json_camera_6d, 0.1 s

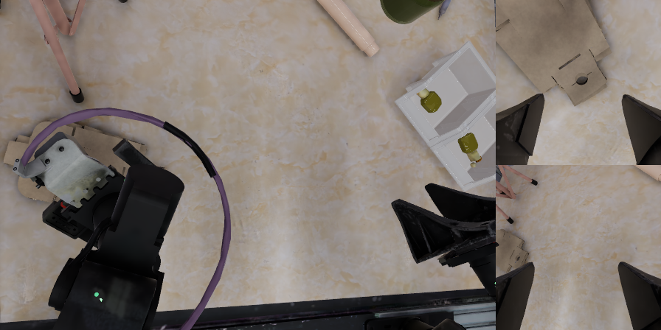R 237 45 522, -45 -85 28, 75 -19 64, 91. L -180 37 563, -43 -45 78, 73 -68 1, 85. Camera 703, 24 -6 -97
{"right": {"position": [0.237, 0.045, 0.522], "rotation": [0.487, -0.492, -0.721, 0.748, -0.191, 0.635], "gripper": 0.091}, "left": {"position": [-0.180, 0.037, 0.563], "rotation": [-0.529, -0.577, -0.623, 0.734, -0.679, 0.006], "gripper": 0.085}}

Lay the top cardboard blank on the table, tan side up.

{"right": {"position": [0.237, 0.045, 0.522], "rotation": [0.487, -0.492, -0.721, 0.748, -0.191, 0.635], "gripper": 0.091}, "left": {"position": [-0.193, 0.027, 0.575], "rotation": [-0.675, -0.455, -0.581, 0.546, -0.837, 0.021], "gripper": 0.085}}
